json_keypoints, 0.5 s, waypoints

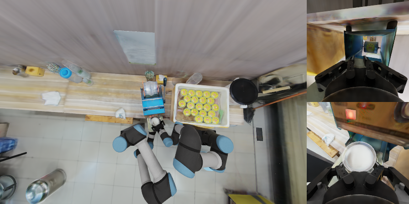R 147 116 203, 57 36 -74, 54 -84 0, 85. L 153 125 124, 97 -25 5, 25 97 -1, 30. Camera 215 137 1280, 15 1 -99, 0 -100 -1
{"right": {"points": [78.4, 73.3, 292.1, 118.5, 160.5, 203.0, 174.6, 72.2, 203.3]}, "left": {"points": [37.2, 155.0, 118.5, 159.6, 149.3, 124.1, 147.0, 100.7, 124.3]}}

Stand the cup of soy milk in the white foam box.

{"right": {"points": [81.0, 74.3, 296.5, 123.9, 156.7, 207.8, 173.7, 79.8, 207.8]}, "left": {"points": [36.8, 155.0, 118.2, 159.1, 149.3, 123.8, 146.6, 100.9, 124.0]}}
